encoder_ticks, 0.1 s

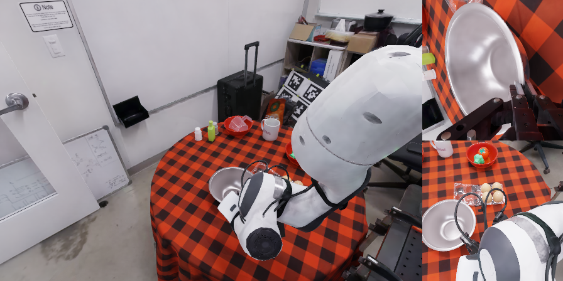R joints 44 49 -19 -115 -88 149 67, 572 147 79, 57 -47 -67, -51 44 -74, 7. Camera 285 512 733, 59 -52 -61, -69 -73 -4
2547,2609,1828,742,1046,3749,2807,7

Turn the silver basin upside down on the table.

2553,2548,1825,704,1065,3732,2738,0
